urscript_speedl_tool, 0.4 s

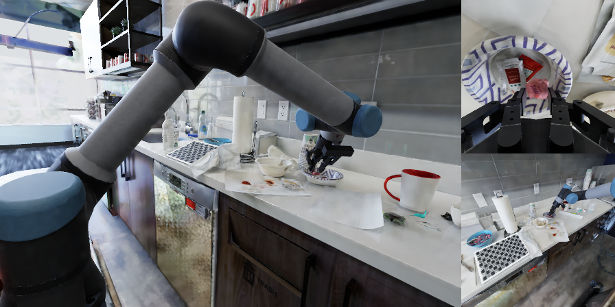R 339 228 834, -4 87 49, -100 0 -7, 29. Camera 287, 1 22 98, 100 -4 0

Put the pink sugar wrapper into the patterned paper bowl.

speedl(in_tool([0.001, 0.001, 0.003, 0.00, 0.00, 0.00]), a=5)
rq_move(133)
